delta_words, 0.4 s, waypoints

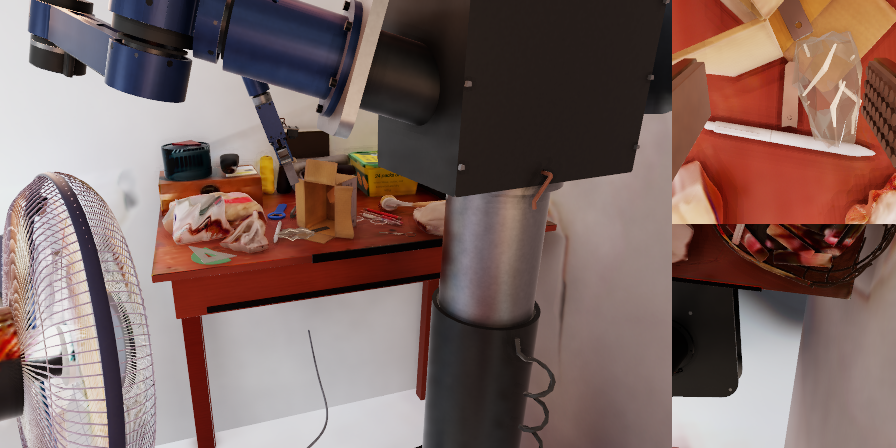R 463 146 1168, -2 100 1, 91 1 40, 75. L -104 263 1082, 31 95 10, 19 4 -98, 55. Camera 405, 0 33 94, 100 0 0

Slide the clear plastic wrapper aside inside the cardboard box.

R tipaway 0 L left 16 down 87 near 43 tipaway 5 ccw 5 tipright 11 open 2
